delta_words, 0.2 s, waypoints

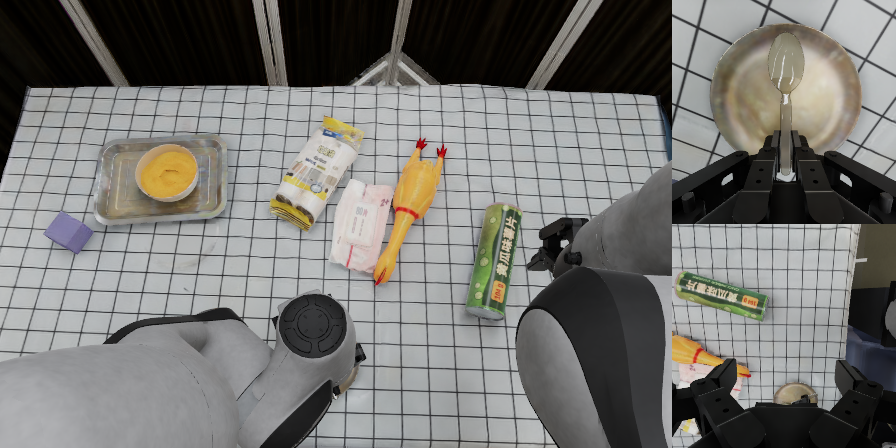R 238 519 107, -1 100 -1, -3 -1 -100, 85. L -4 805 51, 4 100 -9, 92 0 40, 9. Camera 835, 1 93 37, 100 -1 0

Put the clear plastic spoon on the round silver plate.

L right 1 away 1 tipaway 0 open 19
